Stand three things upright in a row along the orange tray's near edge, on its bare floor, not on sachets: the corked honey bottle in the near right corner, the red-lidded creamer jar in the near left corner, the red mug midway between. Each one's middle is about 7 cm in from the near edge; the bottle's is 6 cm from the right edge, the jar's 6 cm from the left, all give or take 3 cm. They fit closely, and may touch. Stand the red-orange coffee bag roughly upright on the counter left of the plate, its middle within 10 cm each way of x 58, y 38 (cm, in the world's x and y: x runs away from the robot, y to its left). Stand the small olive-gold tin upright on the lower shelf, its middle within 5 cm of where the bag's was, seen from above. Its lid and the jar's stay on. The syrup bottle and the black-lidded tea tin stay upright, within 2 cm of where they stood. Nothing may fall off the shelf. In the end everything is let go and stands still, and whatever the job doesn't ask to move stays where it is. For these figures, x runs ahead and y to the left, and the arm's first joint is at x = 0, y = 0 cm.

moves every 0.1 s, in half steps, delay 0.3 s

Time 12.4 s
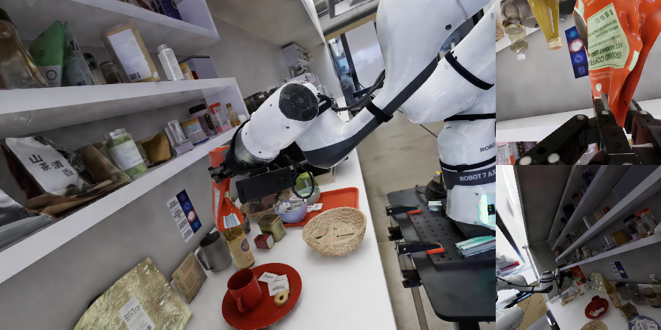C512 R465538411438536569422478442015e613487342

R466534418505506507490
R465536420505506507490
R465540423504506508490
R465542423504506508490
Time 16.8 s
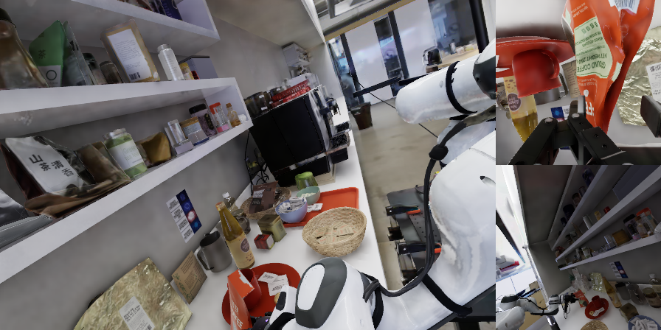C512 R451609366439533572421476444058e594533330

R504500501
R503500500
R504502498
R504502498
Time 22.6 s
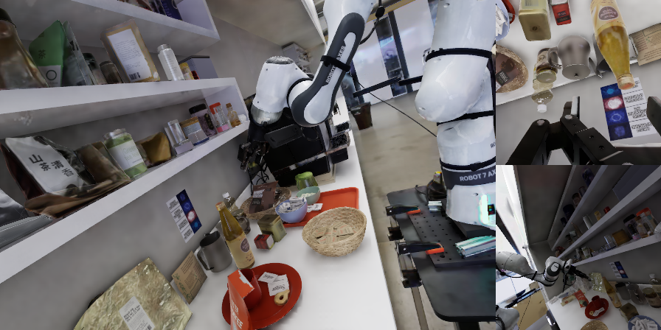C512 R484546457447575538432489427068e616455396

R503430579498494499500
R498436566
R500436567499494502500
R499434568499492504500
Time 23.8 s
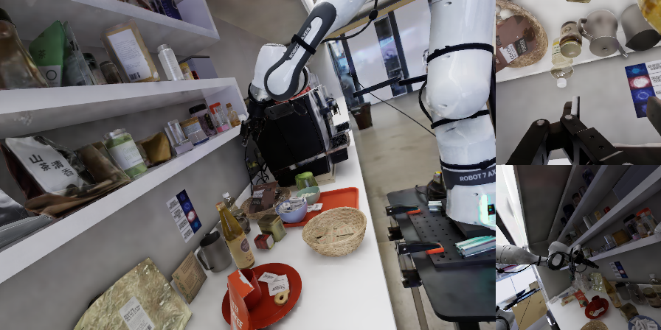C512 R489531489446577534441494419068e618454408

R500424580499490507500
R497430567499492507500
R497430570499492507500
R498428573501490508500
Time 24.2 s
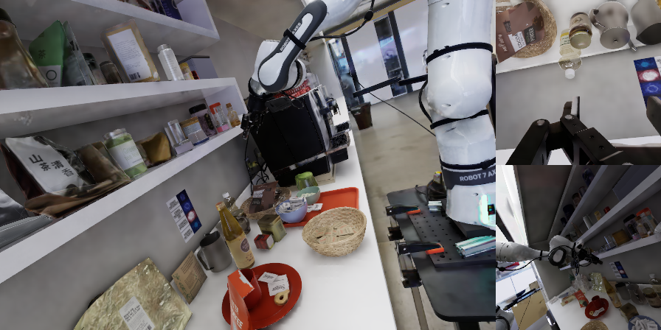C512 R490526500445577532445496417068e617455412

R499424581501488508500
R497428567500490510500
R497426570500490510500
R495424573501490511500
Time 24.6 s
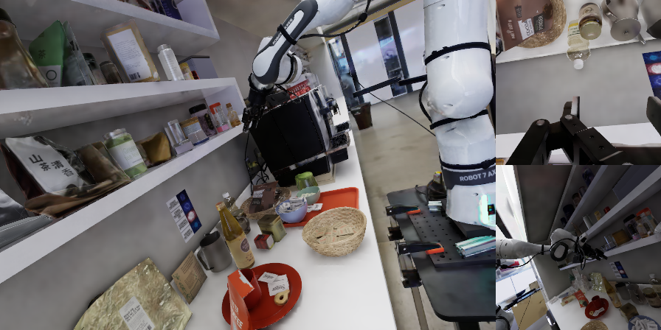C512 R492521511443576531449497414068e614455415

R497420583501488511500
R497426570502490510500
R499426574502490510500
R499424577502490510500
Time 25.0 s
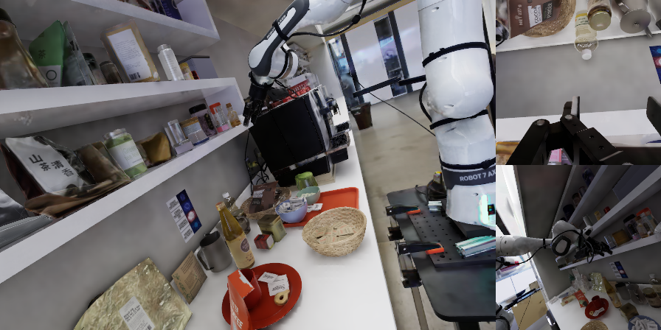C512 R494517522441575528454497411068e611456418

R502418587501488511500
R501424575501490511500
R500422580503490513500
R499420581504488511500
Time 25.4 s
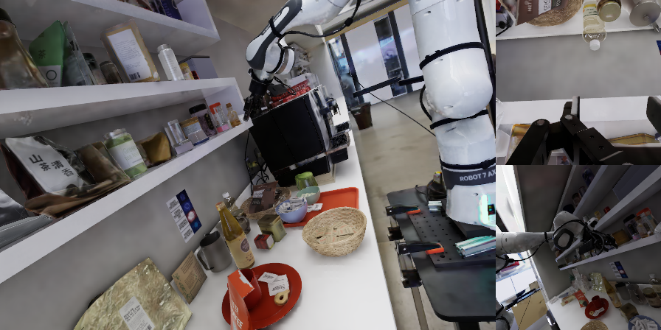C512 R495512532438574526459498409068e607457422

R501416588504488511500
R499422574504490511500
R498420578503490513500
R497418577503488513500
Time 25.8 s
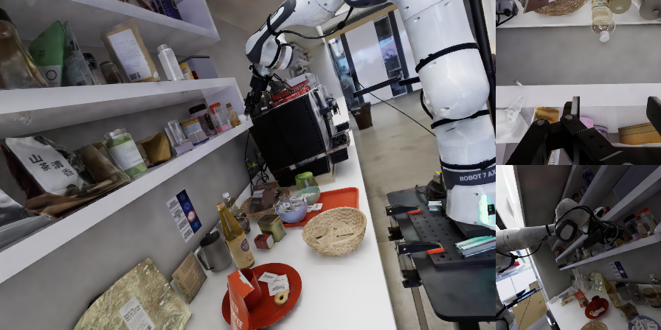C512 R497507543436573524464499407068e603459428

R497418577503488513500
R498420573504490511500
R495430550504492511500
R493432541504494511500
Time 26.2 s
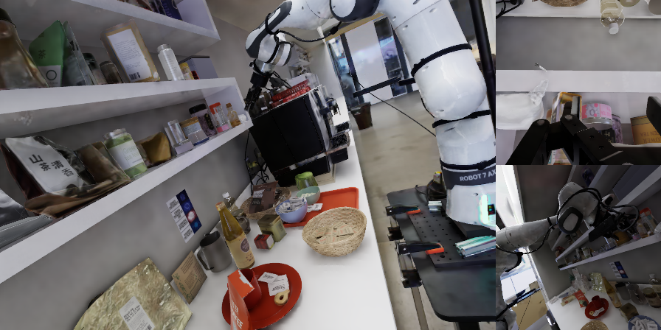C512 R498503553434572521469499405068e598462435

R491432534504494511500
R493430531504494511500e479522529
R494432526502494510500
R495434525502494510500
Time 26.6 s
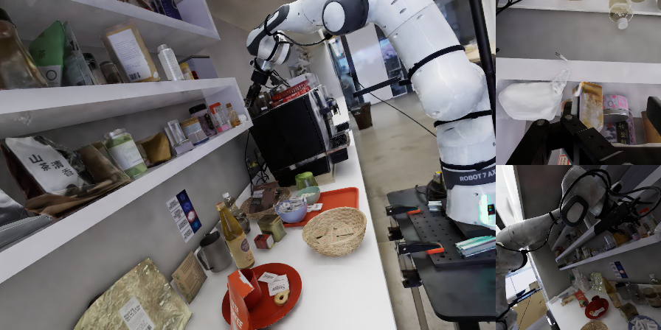C512 R499500561432571519472500404068e594466441

R492436519504496508500
R491438518504496508500
R493438518502496510500
R497440516502496510500
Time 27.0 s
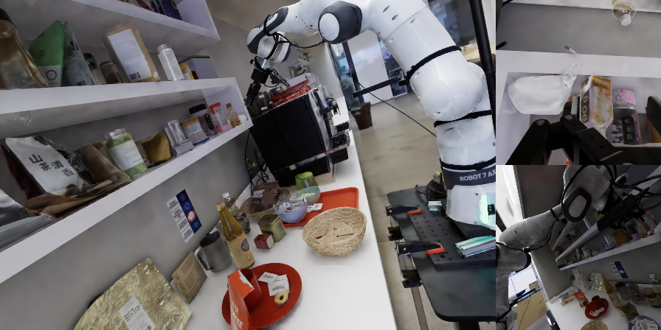C512 R500498566431570518474499403068e592469445

R500442510502496510500
R499444504502498510500
R497444500502498510500
R497444497502498510500
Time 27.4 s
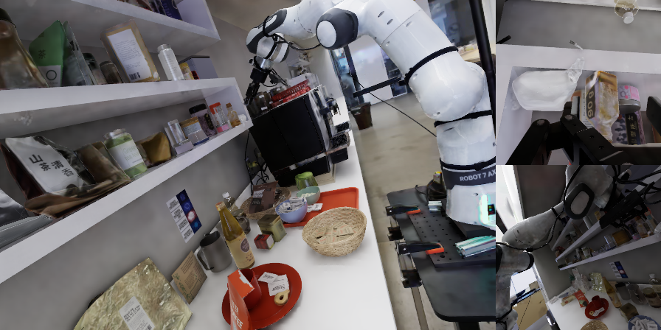C512 R499497568431570517475500403068e591471447

R497444497502498510500
R501452498502498507500
R501470498
R501486498
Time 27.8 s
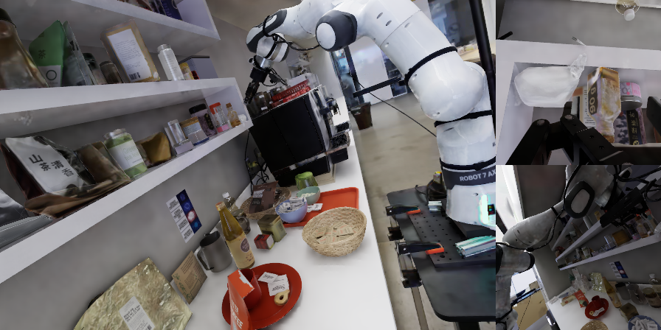C512 R499495569430569518476500403068e591471448

hold
hold
R500504500
R500504500
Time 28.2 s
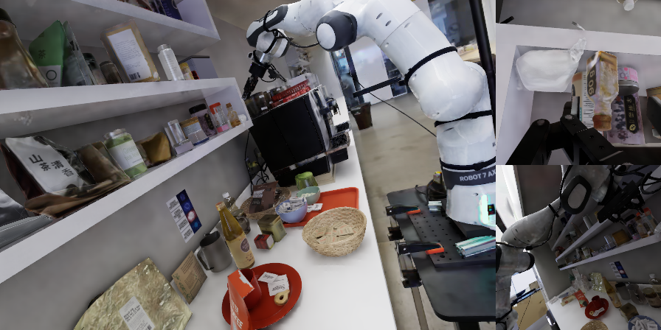C512 R499489568428567518477500403068e591471449

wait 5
R491508498500512500500
R481516495500522500500
R469526490500538500500
R461534481498550499500
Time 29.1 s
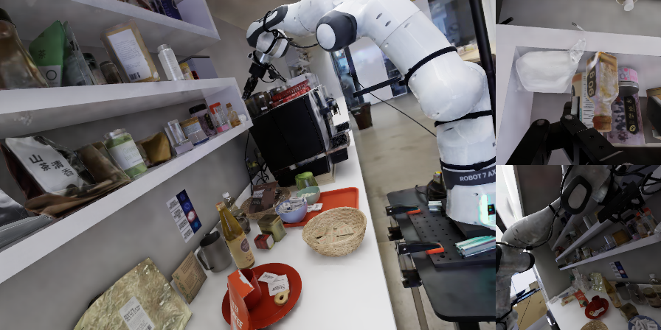C512 R499490568428567518476500403068e591471448

R462536474500556497500
R466536469500556497500
R460536488498546499500
R454536509500534500500
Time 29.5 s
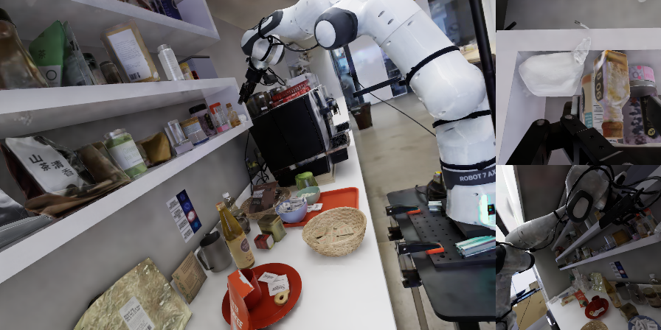C512 R493493570432567530460500408068e588470444

R457532527501526498500
R462526541503518497500
R461516545504514498500
R470502537507510498500
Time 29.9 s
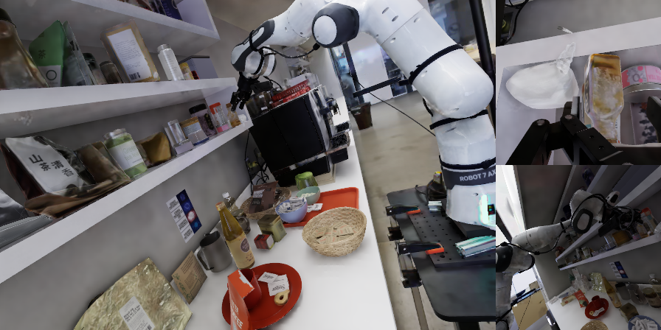C512 R484499567439567542442498418068e584470440

R479496529506506499500
R489490520506506499460
R495488516504506498460
R496488512503504500460
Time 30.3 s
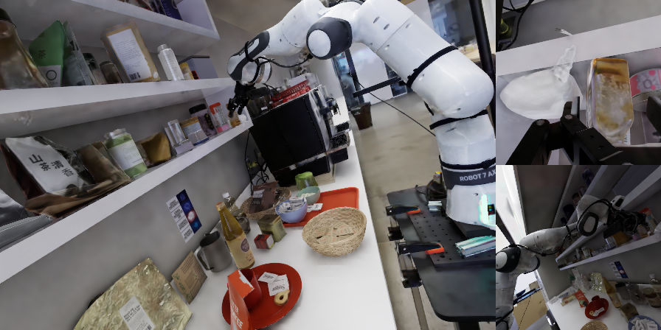C512 R480504571441568544439498421068e579474442

R497490510503504500460
R499494507503504500460
R499496504501502498460
R500496503501502498460
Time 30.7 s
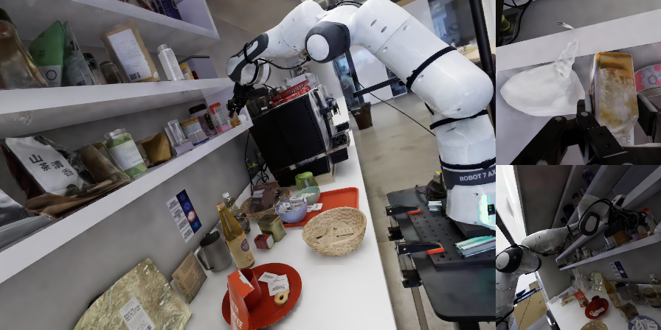C512 R479503572441567545438499421045e578475443

R499496502503500500460
R500496500
hold
hold
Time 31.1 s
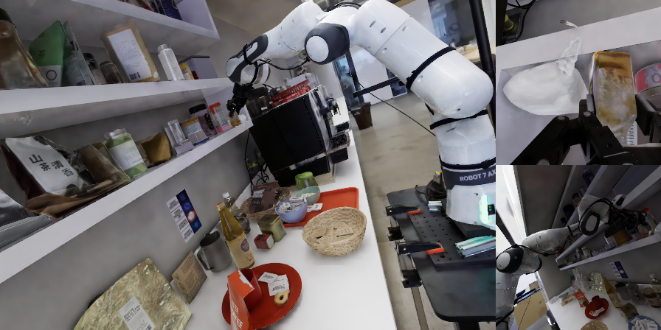C512 R479503573443568546437500422042e577476444

hold
R521486481
R540472463
R547472455
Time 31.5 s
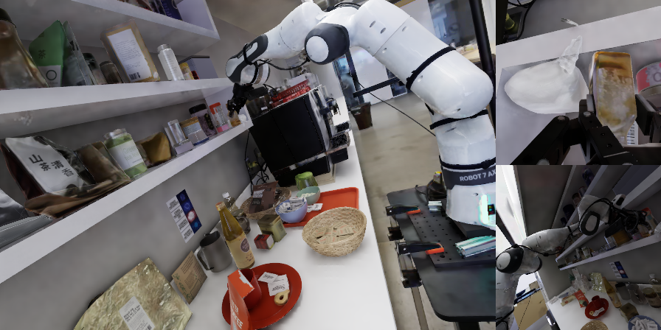C512 R479502574443567547437500423042e577476444

R558478441
R563490435
R562502437
R558508439
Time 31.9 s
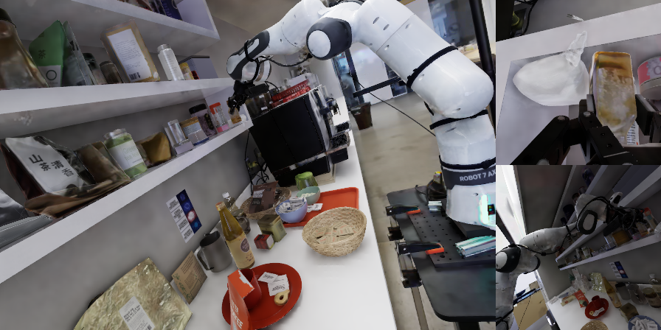C512 R482499573443566549436502423042e580473442

R551512443
R543512450
R533512460
R529512464
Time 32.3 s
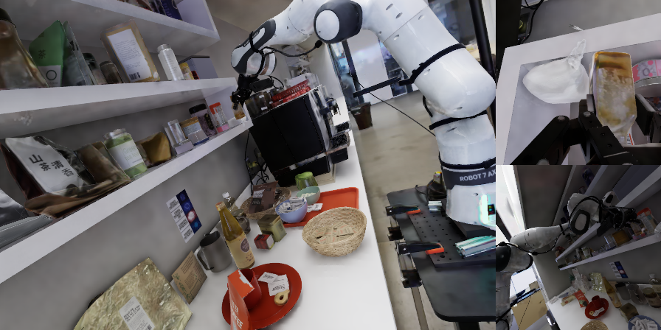C512 R488496567443566549436501423042e586467436

R529510467
R528510469
R531508468
R529508467
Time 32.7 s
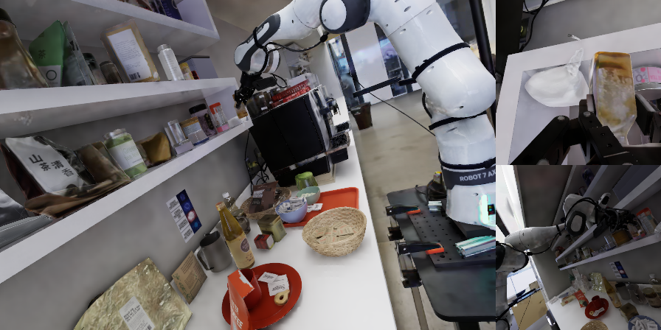C512 R491496564443566548436501423042e590464434

R525508472
R521510474
R518510478
R515510481
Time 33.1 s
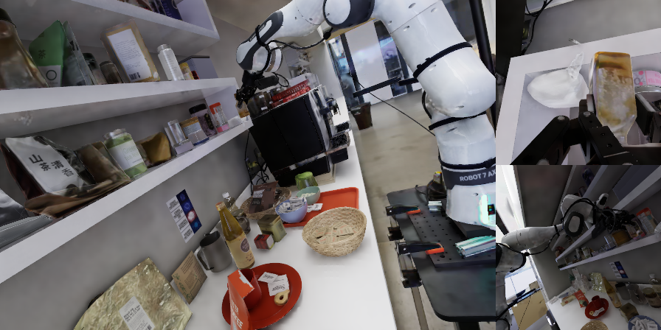C512 R494496562443566548436501423042e592463432

R512510482
R512510482
R511508483
R509504489
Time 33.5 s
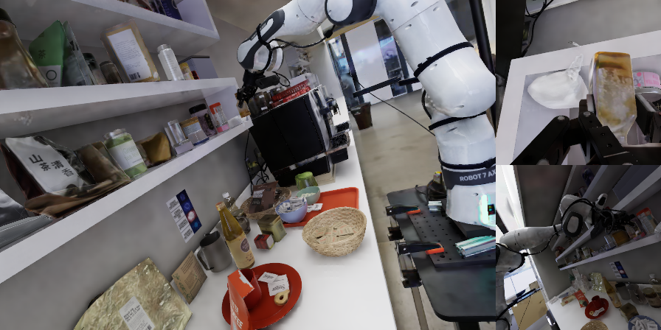C512 R494496561443567548436501423042e594462431

R505502494
R503500497
hold
hold
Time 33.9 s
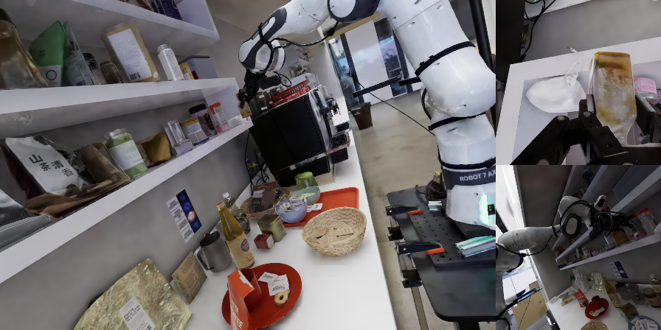C512 R496497559443567547437500422042e595461430

R497500503
R499500504
R499500504
R499500504
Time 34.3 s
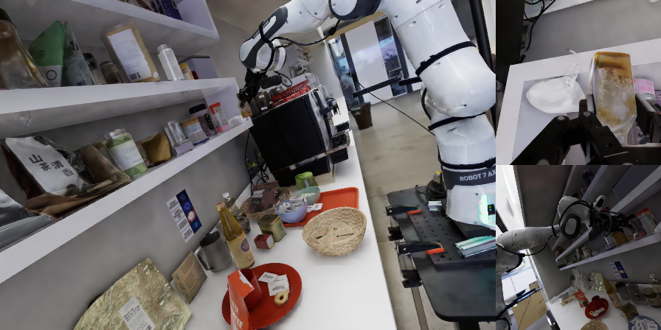C512 R496497559442567547437500422042e596461430

R499500504
R499500504
R499500504
R497500503
R497500503
R497500503
R497500503
R497500503
R497500503
R515522497
R534544489500496500490
R549560483497494500490
R561570472496492502490
R566570463496490505490
R565568455498490506490
R564568449497488507490
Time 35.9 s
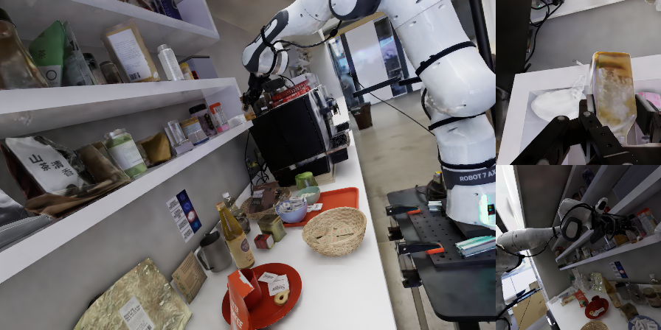C512 R500504560444568547438503422042e597461430

R563568445497488507490
R563566445495488506490
R563566445498488506490
R561566447498490506490
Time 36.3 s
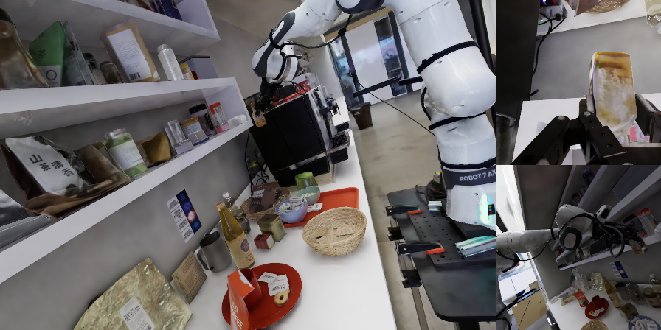C512 R509515558442568545441503420042e601459428

R560566448498490506490
R560566448498490506490
R562566449498490506490
R560564451498490506490
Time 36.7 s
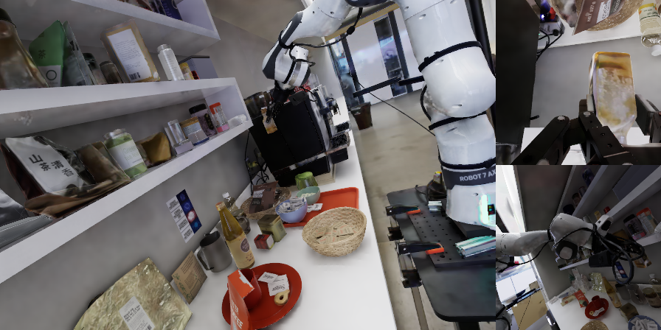C512 R518526555440568542444502417042e605458427

R562562452498490506490
R562562452499490507490
R560560451499490507490
R559562450498490509490
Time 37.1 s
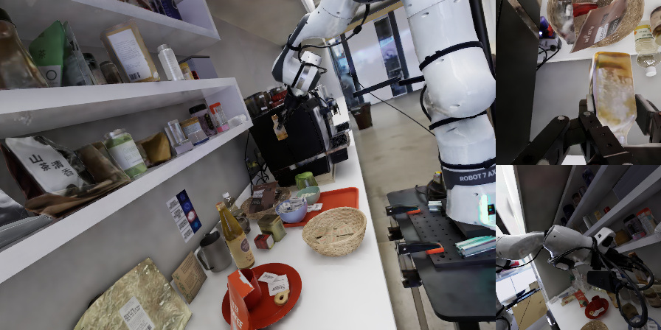C512 R527538551439569539448502415042e608457426

R556562450497488507490
R553560450495488509490
R552558452497488510490
R552558452497488510490
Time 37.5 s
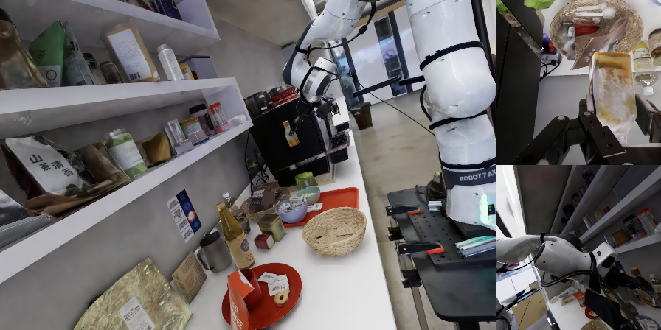C512 R537549548438569538451503413042e610457426

R551558453497488510490
R549560455497488510490
R548562459498490509490
R547564464498490509490
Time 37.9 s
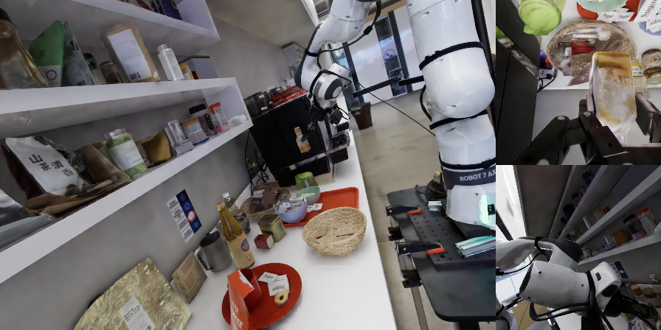C512 R546560544437569534455503411042e612457427

R545568464498490509490
R542572467498492509490
R541572469498492509490
R535576472498492509490
